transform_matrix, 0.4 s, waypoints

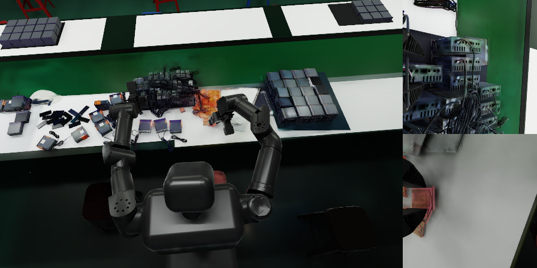R 594 -145 15, 26 24 -93, -28 95 16, 28. L 779 291 77, 75 -2 -67, 2 -100 5, 38. Camera -140 -38 1232, 48 -2 -88, -8 -100 -2
right matrix: -0.922 -0.283 0.264 0.594 -0.221 0.945 0.241 -0.145 -0.318 0.164 -0.934 0.015; gripper: 0.028
left matrix: 0.666 0.016 0.746 0.779 0.046 -0.999 -0.019 0.291 0.745 0.047 -0.666 0.077; gripper: 0.038

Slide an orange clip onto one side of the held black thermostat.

right matrix: -0.922 -0.284 0.263 0.594 -0.222 0.945 0.242 -0.145 -0.318 0.165 -0.934 0.015; gripper: 0.000
left matrix: 0.666 0.015 0.746 0.778 0.045 -0.999 -0.019 0.289 0.745 0.046 -0.666 0.074; gripper: 0.031
